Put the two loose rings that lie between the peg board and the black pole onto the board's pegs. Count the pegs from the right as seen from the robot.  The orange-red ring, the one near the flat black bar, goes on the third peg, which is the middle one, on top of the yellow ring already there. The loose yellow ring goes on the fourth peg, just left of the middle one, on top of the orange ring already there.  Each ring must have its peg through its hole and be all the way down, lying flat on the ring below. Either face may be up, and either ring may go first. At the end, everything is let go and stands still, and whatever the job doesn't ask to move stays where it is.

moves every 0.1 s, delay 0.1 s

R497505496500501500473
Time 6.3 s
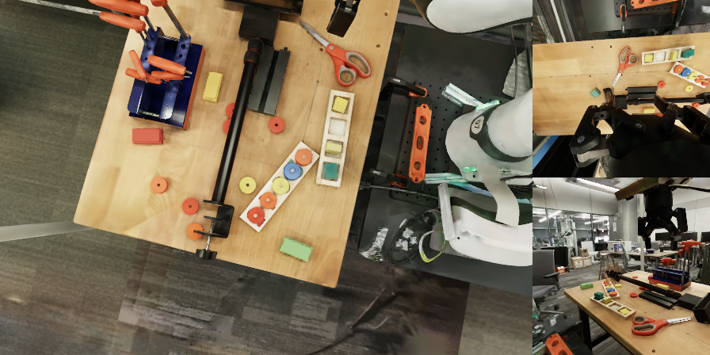C584 R530649338494600505470503405082e640550288

R494510492500503500473
R486524479499506499474
R477536468498510499484
R468551455498514499493
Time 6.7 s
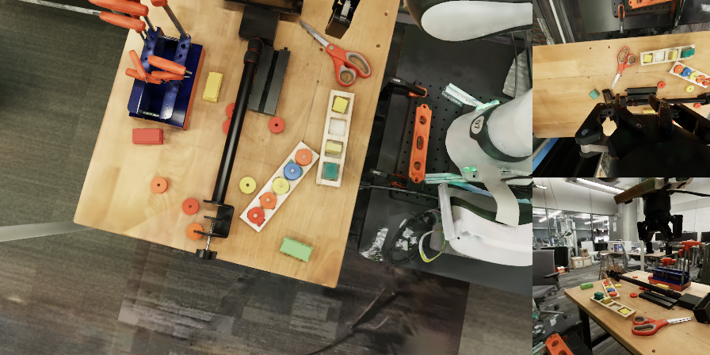C584 R529652336495600505467503406058e638550288

R462560448497516499500
R459566445497518498500
R458568444496519498500
R460564448496518498500
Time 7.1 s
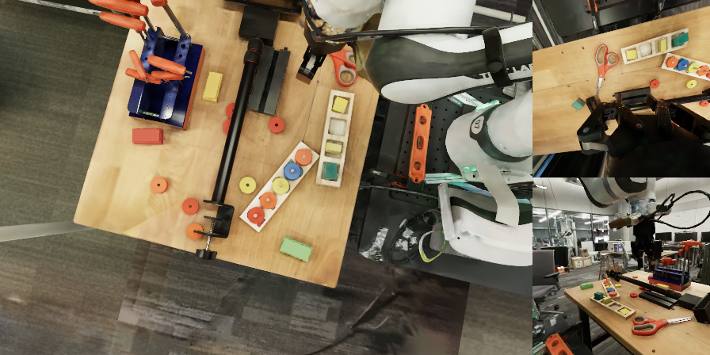C584 R520669321497600504454502411054e624548291

R460559452496517498500
R463548460496515499500
R466540467497513499500
R473528477498510499500
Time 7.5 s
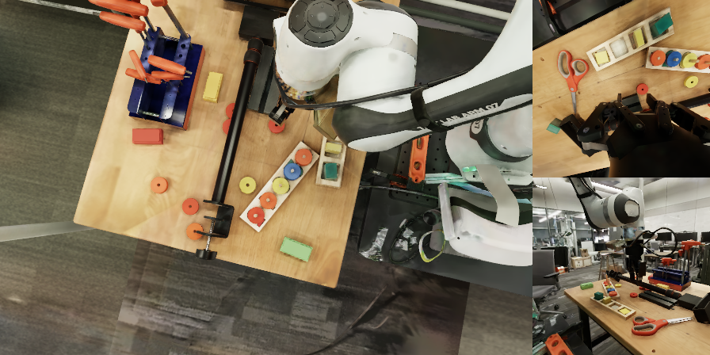C584 R511686306500600501441501419054e606550294

R479519484499507500500
R484510492500505500500
R489504496500503501500
R492500499
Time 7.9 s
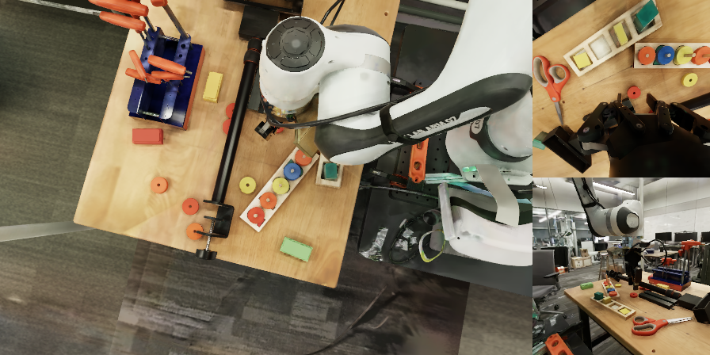C584 R507692301501600499436500423054e597552296

R493499499
R494499499
R494499499
R495500499
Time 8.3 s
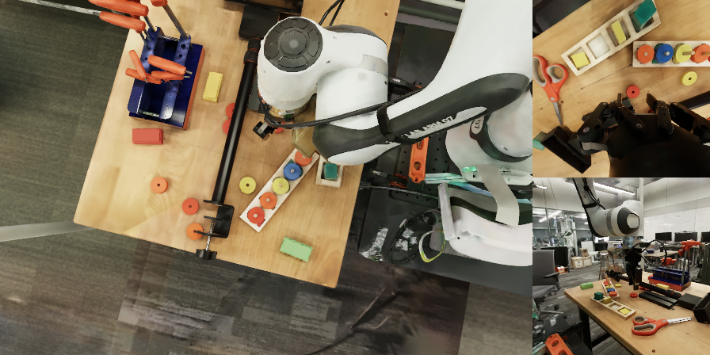C584 R506692301501600499436499423054e596552296

R497500499
hold
hold
hold
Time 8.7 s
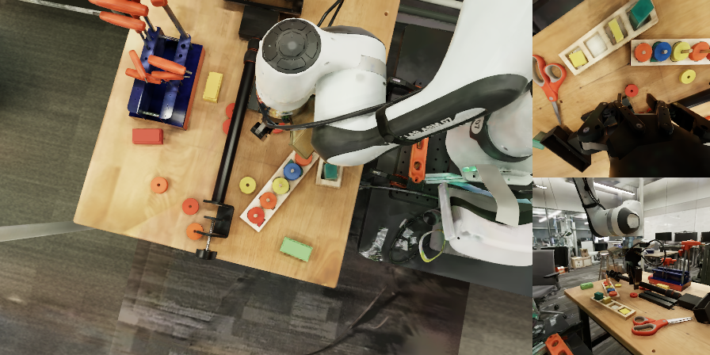C584 R505692301500600499435499424054e596552296

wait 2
R500505500
R500510500
R501518500
R501523500
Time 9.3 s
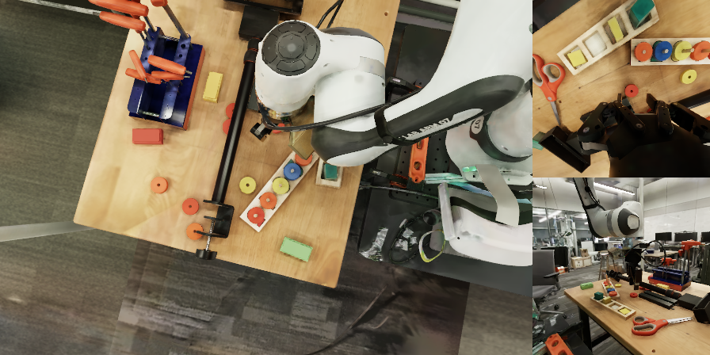C584 R505693301500600499435499424054e594553296

R502524500
R502522501
R502516502
R502511503
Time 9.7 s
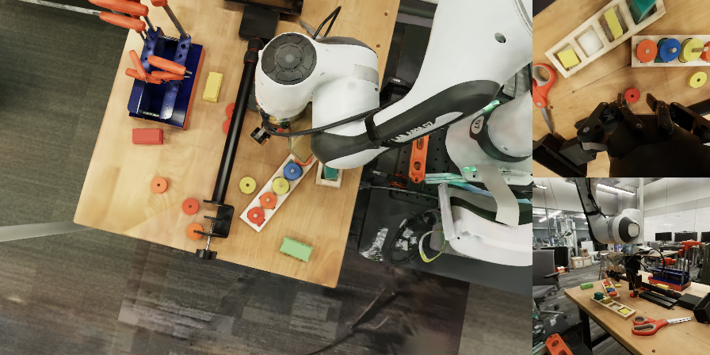C584 R505700300500600499435499424054e590555297

R502506503
R501502503
R501500503
R501499503
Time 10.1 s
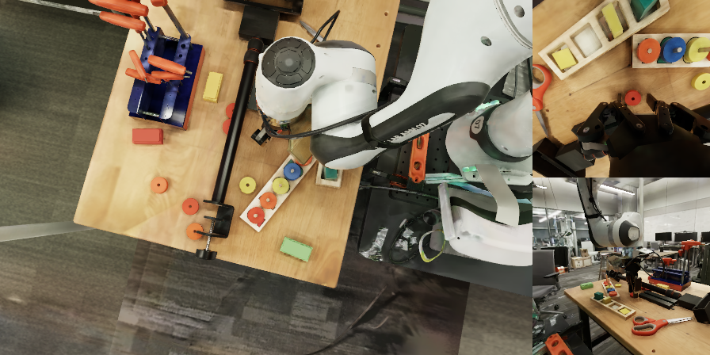C584 R505702300500600499435499424054e588556298

R501499503501500500460
R501499503501500500460
R501499503500500500460
R501499502500500500460
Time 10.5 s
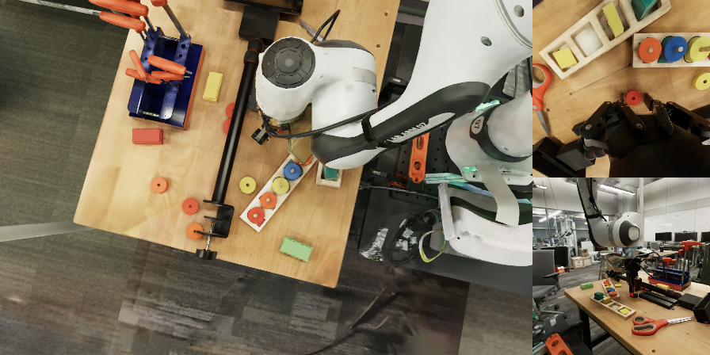C584 R505702300500600499435500424040e588556298

R501499501500500500465
R501499500500500500465
R501499500500500500465
hold
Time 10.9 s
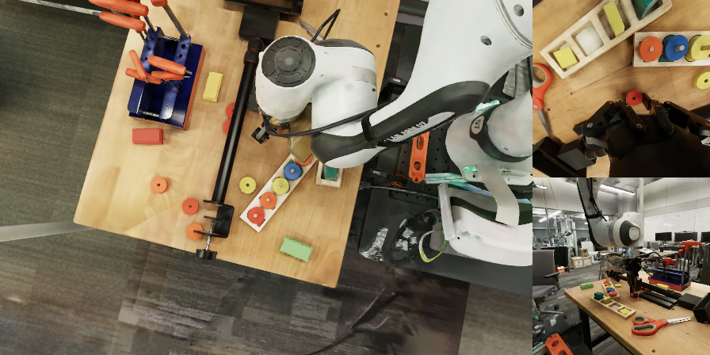C584 R505702301500600500435500424036e588555298

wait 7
R505495499
R509491498
R512478497
R513466497500499499490
R513457490499486499490
R512453484499473498490
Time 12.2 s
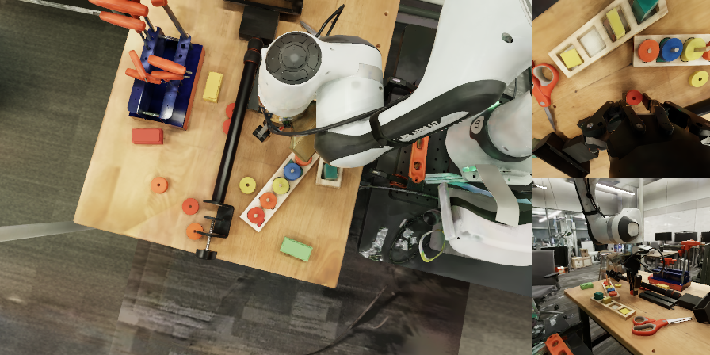C584 R505697301499600500436500423036e592554297

R511461470499463498490
R510472461499459498490
R508485453499457498490
R507495450499456498490
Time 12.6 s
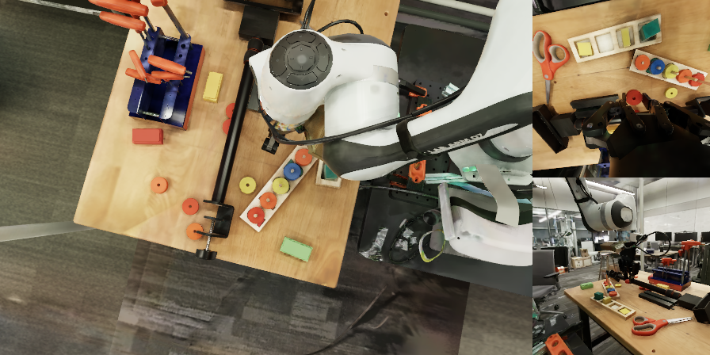C584 R506686293499600501466500406036e602551293

R505500450499456497490
R504501451499456497490
R502501453499457497490
R499501455499458497490
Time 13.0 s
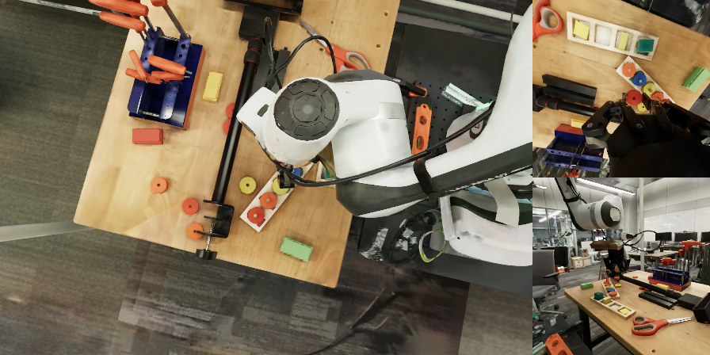C584 R507685279498600501510501400036e603550290

R497501464499467497490
R496502472499475497490
R496503483499484497490
R497504491499490496490
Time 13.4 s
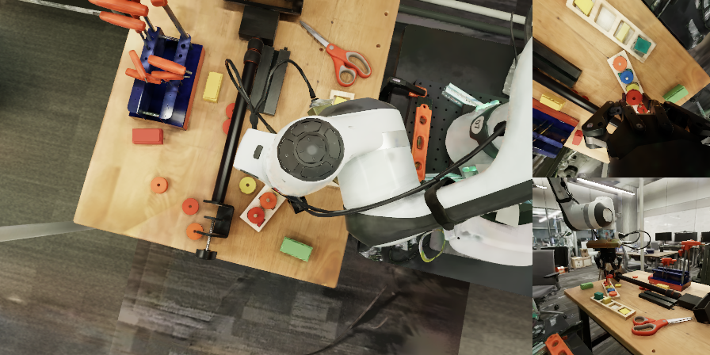C584 R507684268498600501540502409036e603550288

R497504495499495496490
R497503497499497497490
R497503497499497497490
R497503497499497497490
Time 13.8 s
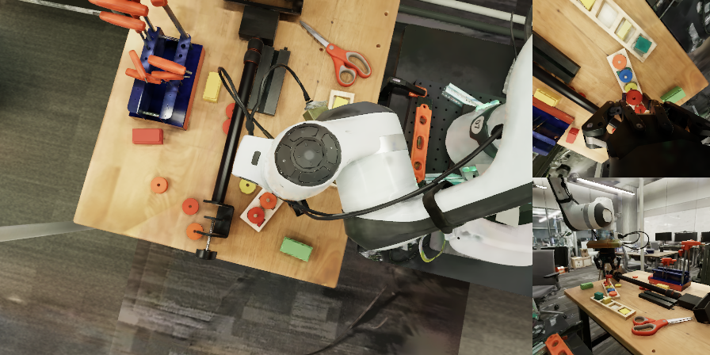C584 R507684267498600501544502410036e602551288

R497502497499498497490
R498502498
R499501499
hold
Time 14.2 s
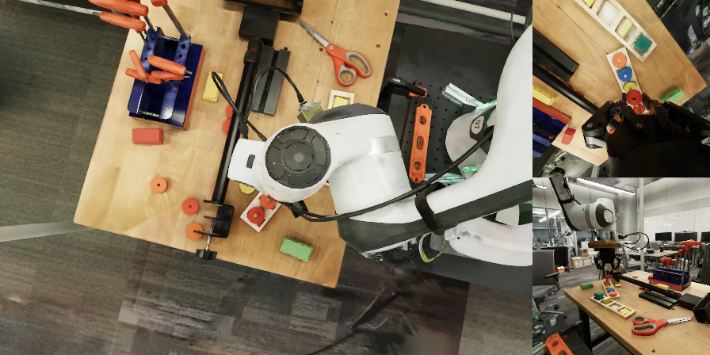C584 R506685267501600501547500412036e600551289

hold
hold
hold
hold
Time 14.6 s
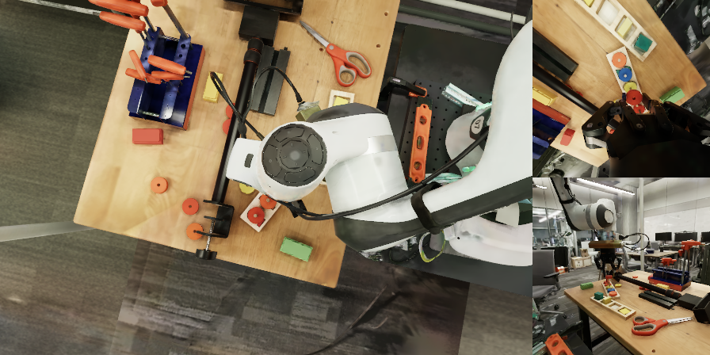C584 R506685267501600500546500411036e599551289

hold
R502503501
R503507502
R503511502
R502515502
R501516502
R500515501
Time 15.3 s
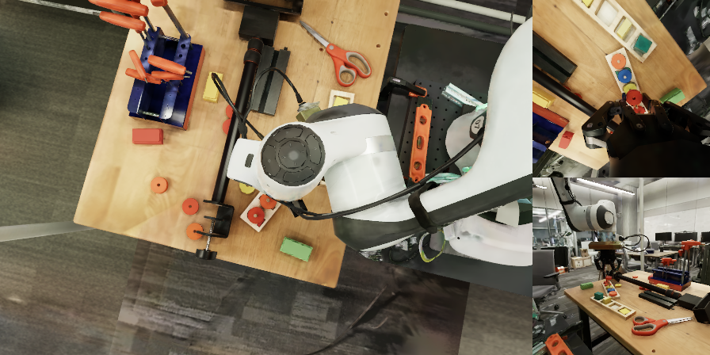C584 R507687267503600500546499411036e598552289

R498512501
R497509502500500503490
R497507502500500504490
R497506502501500504490
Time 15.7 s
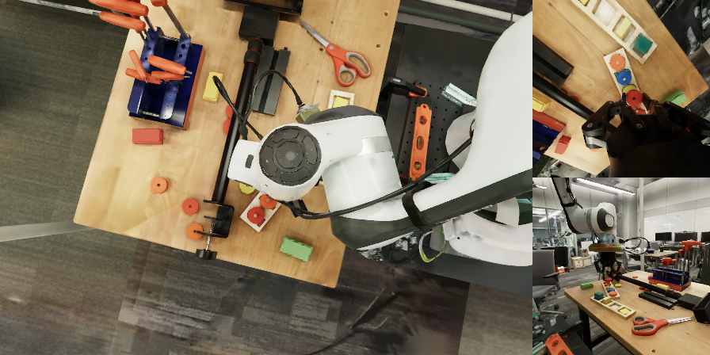C584 R507689267504600500546498411036e596552289

R498506502501500503490
R498506502501500503490
R499506502
R499504502
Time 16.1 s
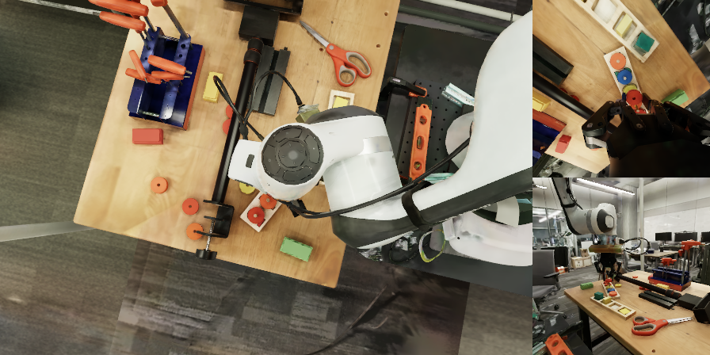C584 R507690267502600499546498411036e596552289

R500503502
R500501502
R499501501
hold
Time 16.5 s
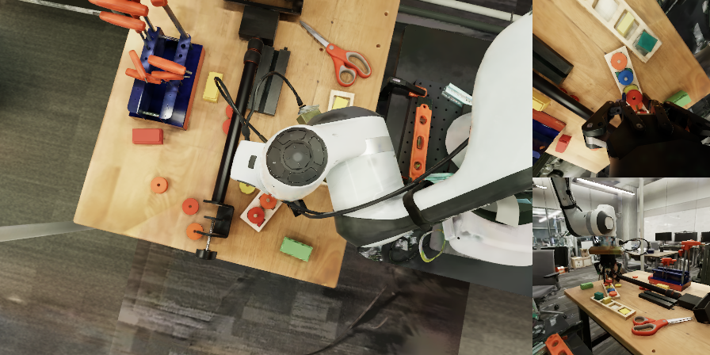C584 R507691267501600500547500412036e596552289

hold
R500501500
hold
R500502499
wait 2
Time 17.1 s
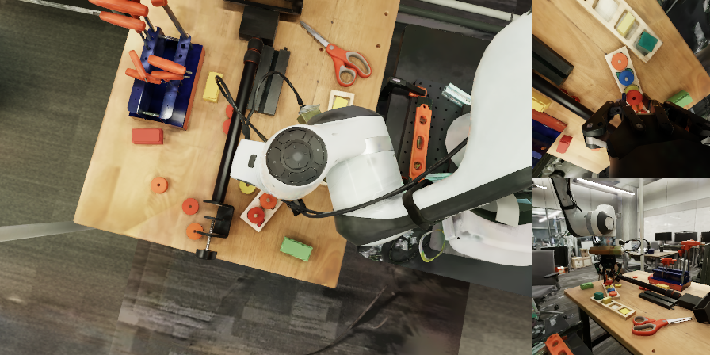C584 R507692267501600500546500411036e595552289

R500501499
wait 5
R499504499
R499507499
R499511499
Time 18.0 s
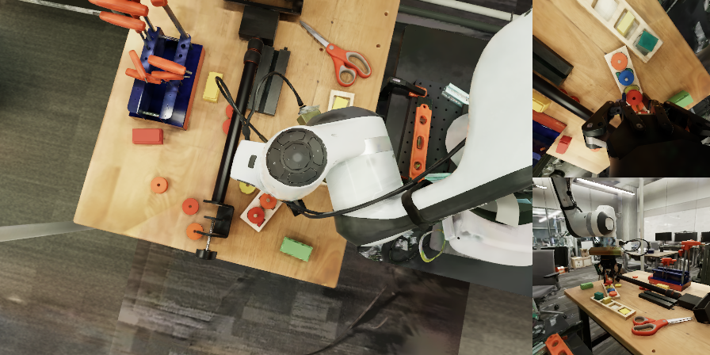C584 R507692267501600500546500411036e595553289

R500513500
R500512500
R500509500
R500505500
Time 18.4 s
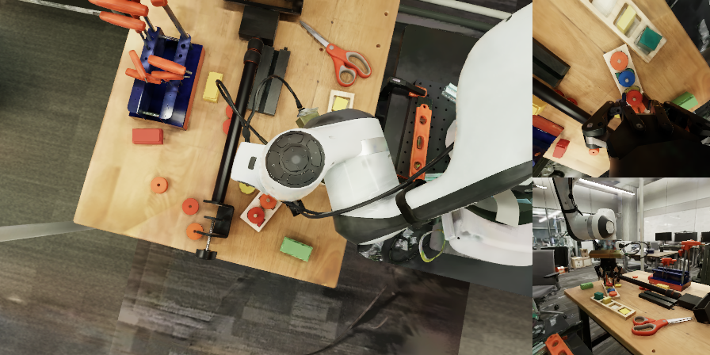C584 R506696267501600500546500411036e592554290

R500502500
hold
hold
R500500500500500500519
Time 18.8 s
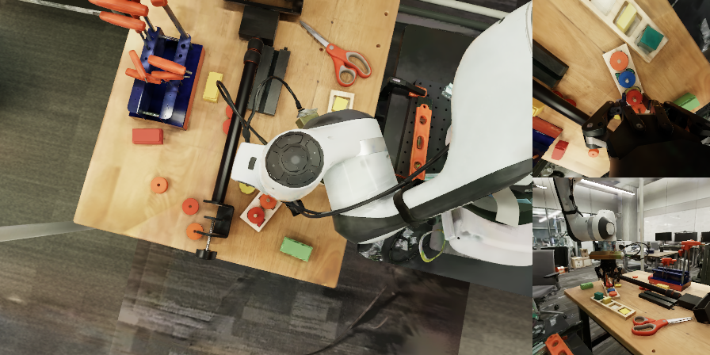C584 R506696267501600500546500411036e591554290

R500500500500500500519
R500500500500500500519
R500500500500500500513
hold
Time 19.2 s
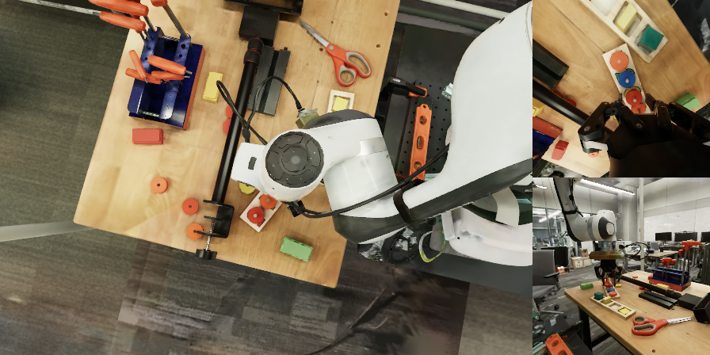C584 R506696267501600500546500411053e591554290

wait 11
R501494500
R501488500
R501480500500506502500
R501472500500512505500
R500469500500521508500
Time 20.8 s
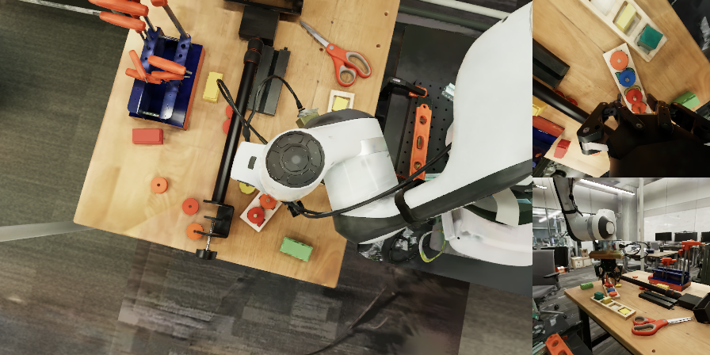C584 R506695267500600500544501410055e593554289

R499469500499529511500
R496474500499534514500
R493480501500536515500
R489487501500536514500
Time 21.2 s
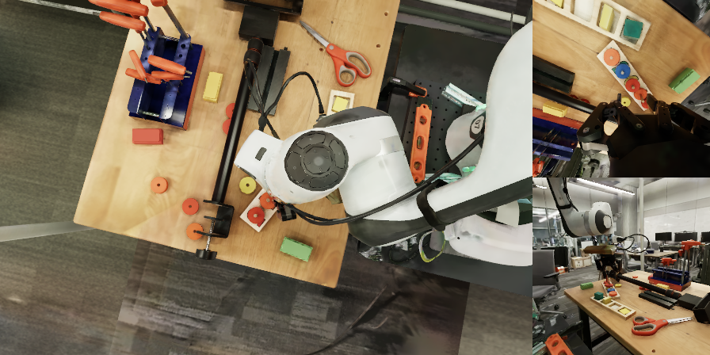C584 R502688266488599501516503401055e598552289

R486491501500536514500
R484496500500537514500
R483500501499535513500
R485502501499528510500
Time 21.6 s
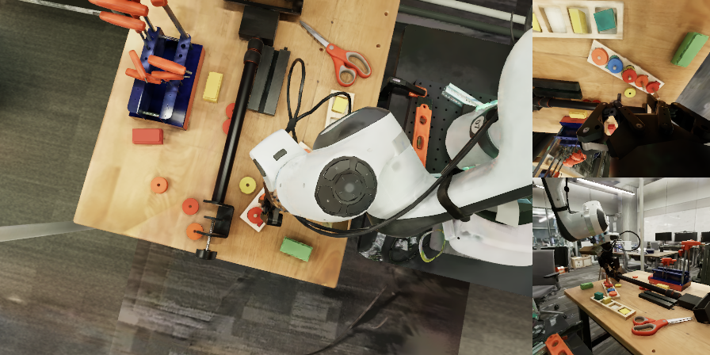C584 R498685266475596509479504402055e599551289

R482509500499520507500
R478515499499513504500
R480517500499508502500
R483517500499505501500
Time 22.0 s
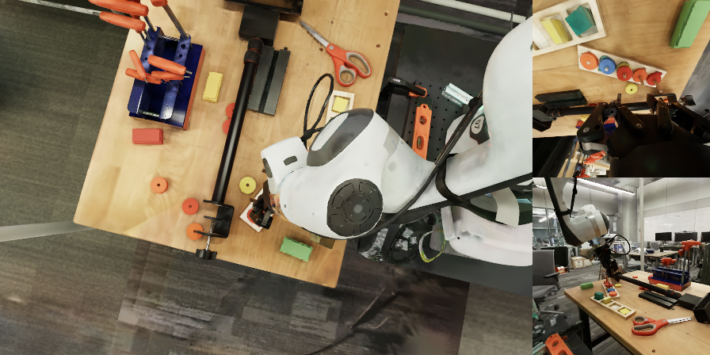C584 R495687266470594514460501408055e596552289

R487512500
R490506500
R492502500
R493499501
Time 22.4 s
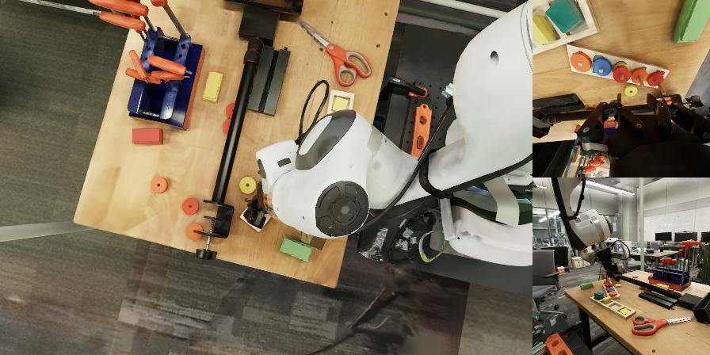C584 R493691265470594514457500410055e591554289

R494498501
R494498502
R495499502
R497500502
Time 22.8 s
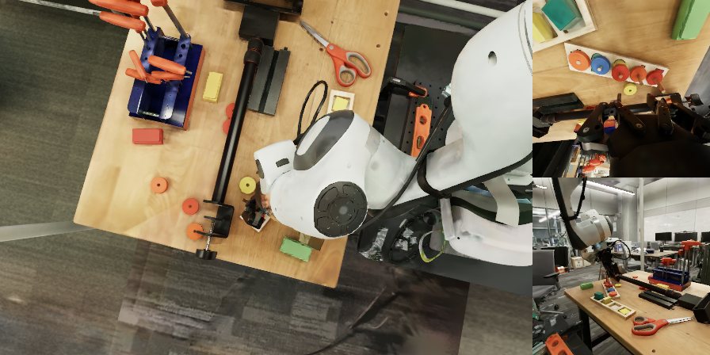C584 R492691265469594514457499410055e590554289

hold
hold
hold
hold
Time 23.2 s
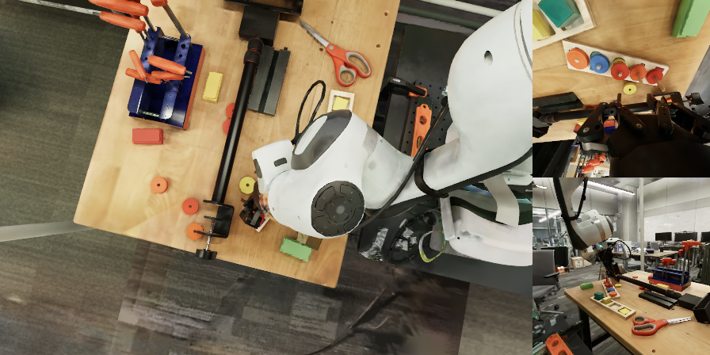C584 R491691265469594514457499410055e589555290

hold
R499505502
R498510503
R495518504
R493524504
R492525502
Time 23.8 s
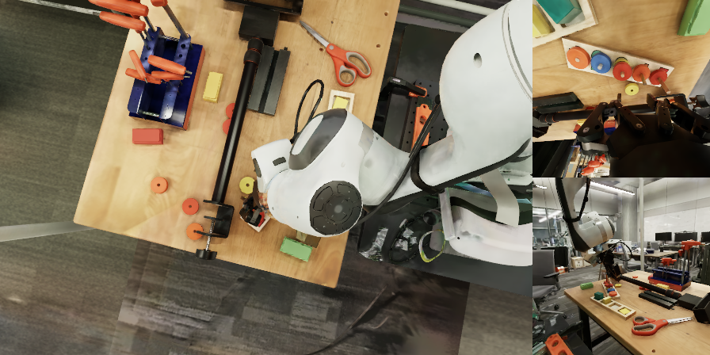C584 R491694267469594515457501410055e587556290

R492523500
R492518497
R494512496
R495507495
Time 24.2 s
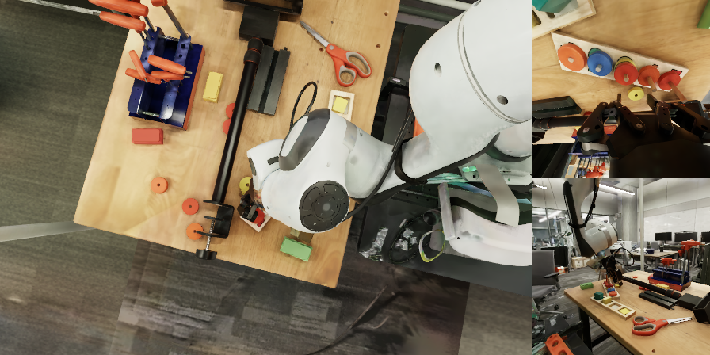C584 R489700269471594517457502410055e582559290

R497503494
R498500494
R499500494
R500500495498500501460
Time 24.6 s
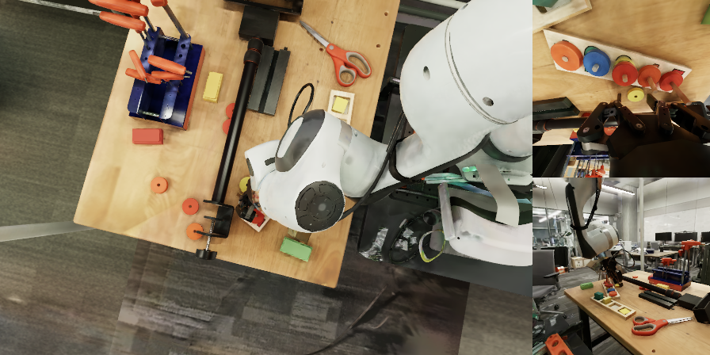C584 R488701269470594516457502410055e580560290

R500500495498500501460
R500500496498500500460
R500500498498500500460
R501500499499500500465
